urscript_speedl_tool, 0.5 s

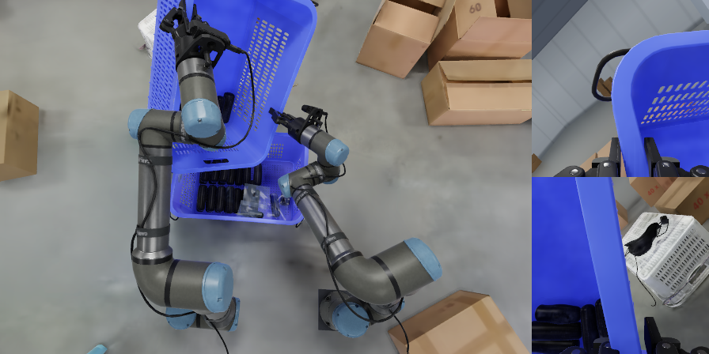R 25 973 522, -62 37 69, 67 70 23, 21. L -186 554 566, -16 4 99, 77 63 10, 22. Camera 1549, -1 96 27, 100 1 0

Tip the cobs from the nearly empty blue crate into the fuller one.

speedl(in_tool([-0.001, -0.001, -0.002, 0.00, 0.00, 0.00]), a=5) # right
rq_move(255) # right
speedl(in_tool([-0.006, -0.005, 0.002, 0.00, 0.00, 0.00]), a=5) # left
rq_move(254) # left
